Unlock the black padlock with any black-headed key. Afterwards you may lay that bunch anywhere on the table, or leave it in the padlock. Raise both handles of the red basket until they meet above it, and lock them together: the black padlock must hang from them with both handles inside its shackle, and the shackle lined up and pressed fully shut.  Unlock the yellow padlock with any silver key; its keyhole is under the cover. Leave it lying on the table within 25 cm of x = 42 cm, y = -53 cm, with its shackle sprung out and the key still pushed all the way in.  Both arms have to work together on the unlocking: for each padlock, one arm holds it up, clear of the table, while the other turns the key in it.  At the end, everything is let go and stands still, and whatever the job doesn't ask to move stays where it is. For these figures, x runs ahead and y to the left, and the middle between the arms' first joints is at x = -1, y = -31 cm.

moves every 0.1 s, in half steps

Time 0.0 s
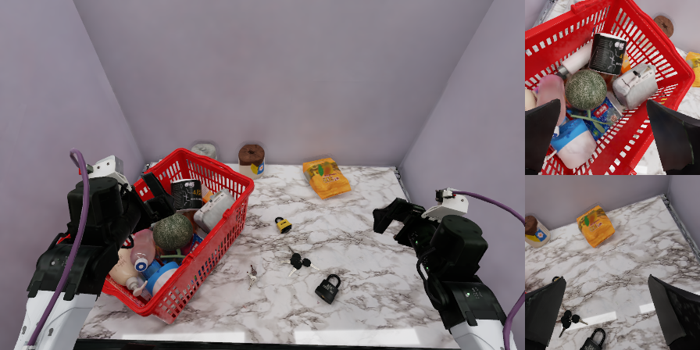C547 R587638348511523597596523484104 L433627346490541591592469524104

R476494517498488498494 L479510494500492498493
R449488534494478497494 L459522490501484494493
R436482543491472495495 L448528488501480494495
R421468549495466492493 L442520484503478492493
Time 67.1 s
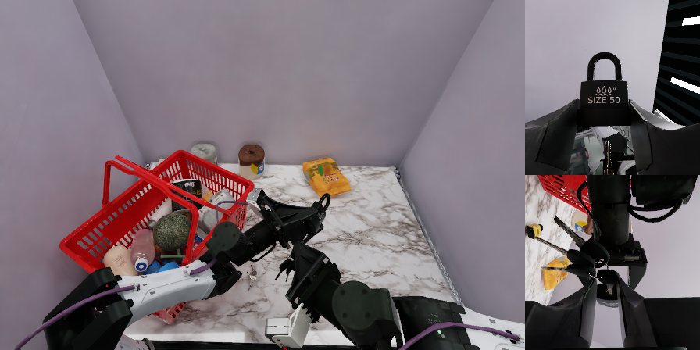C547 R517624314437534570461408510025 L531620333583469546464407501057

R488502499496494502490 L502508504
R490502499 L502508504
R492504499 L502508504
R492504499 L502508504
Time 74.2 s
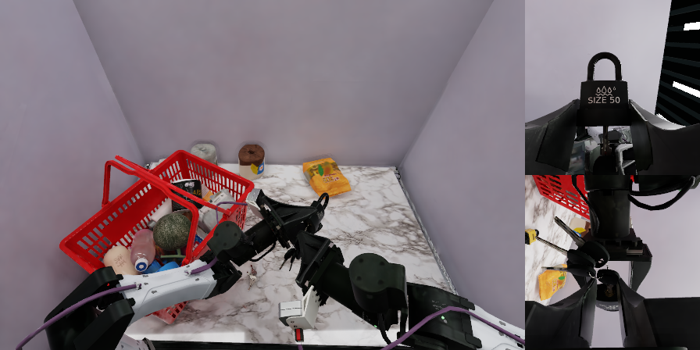C547 R520625321432533566463407508025 L531622335583471548466406501057

R500496496 L500496496
R489498487496496504490 L496494502
R474500479494486505490 L493494511
R473500477494484505490 L493494513500494498490
R474500479494484505490 L493494511
R476500479494486505490 L495494511
R476500479494486505490 L495494509
R476500479494486505490 L495494509
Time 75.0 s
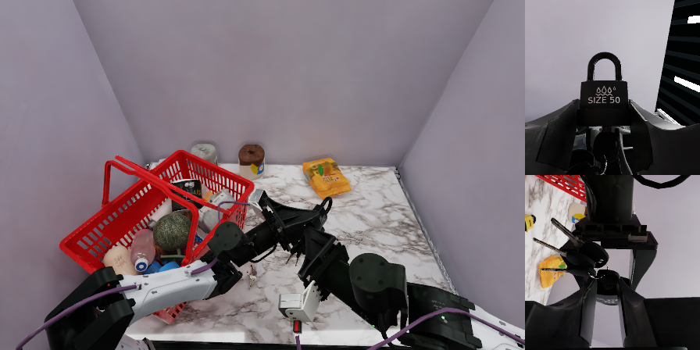C547 R523624323437532571463407509025 L532622333585471545466406502057

R478500480494486505490 L495494509
R478500482494486505490 L495494509
R480500484496488502490 L497496506
R483502488496490500490 L497496506
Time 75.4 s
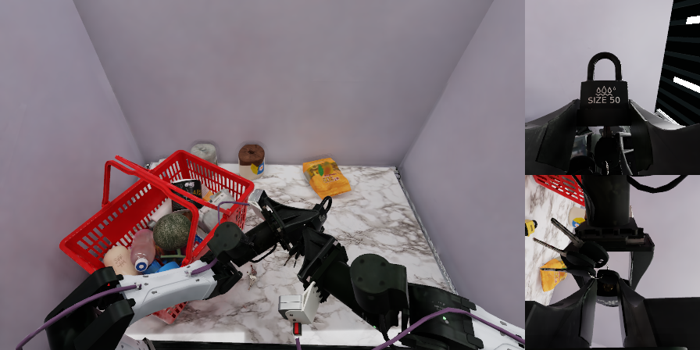C547 R522624322435532569465407510025 L531621333584470545466406501057

R487502491498492500490 L497498506
R489502495498494498490 L498500504
R494504497
R496504498
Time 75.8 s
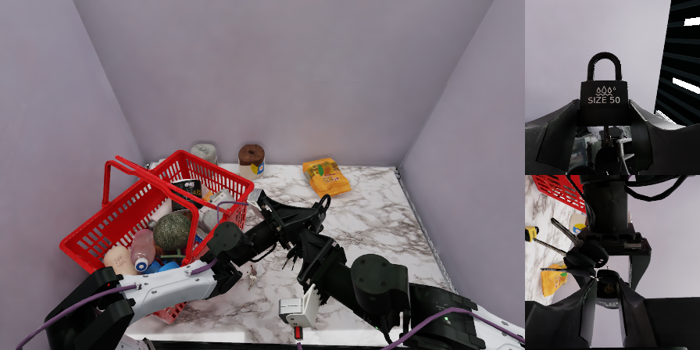C547 R521624320433532567465407510025 L531621334583470547465406501057

R498504502
R500504504
R500504504
R500502504
R500502504
L502502498
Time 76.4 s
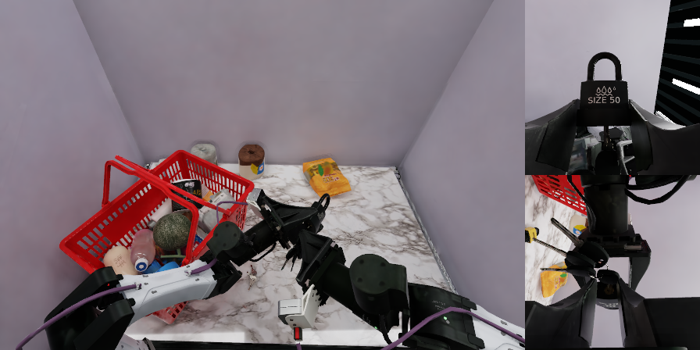C547 R520624320432532566465407510025 L531621334583470547465406501057

L504502496
L504500496
L504500496
L504500496
R502504504504498500490 L504500496
R500504504506494497490 L504500496
R503504506506494497490 L502500496
R503502508504494500490 L504500496
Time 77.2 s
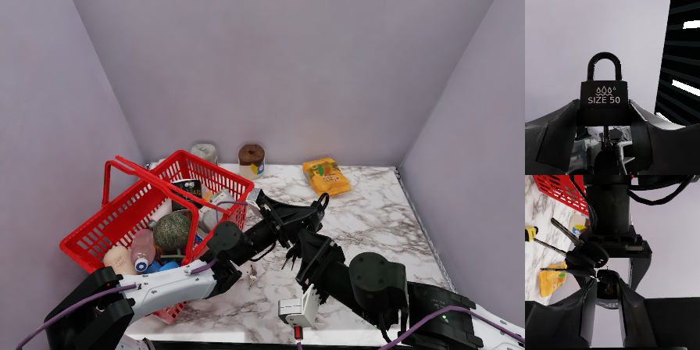C547 R520624321432533566463407508025 L530621335582470548465406501057

R505502508 L502500496
R507500509 L504500496
R509500509 L503500494
R511498511 L503498494
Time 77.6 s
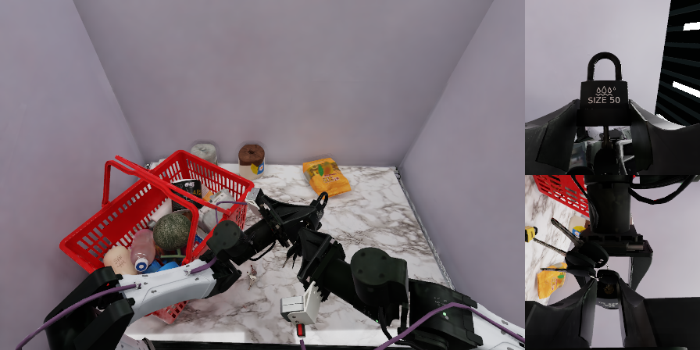C547 R520624322431534564462408508025 L530621336582470549466406501057

R513498513 L503498492
R514496517 L503498492
R514496515 L503498492
R514496515 L501496494
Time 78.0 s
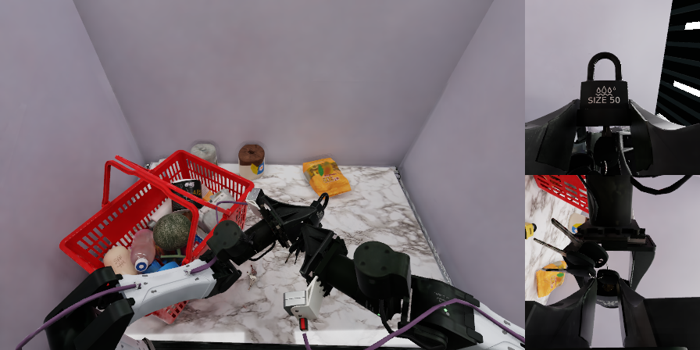C547 R522624324432534565462408508025 L530622335583471548466406501057

R511494513 L501496494
R511494511 L502496496
R509494507 L500496496
R509494507 L501496494
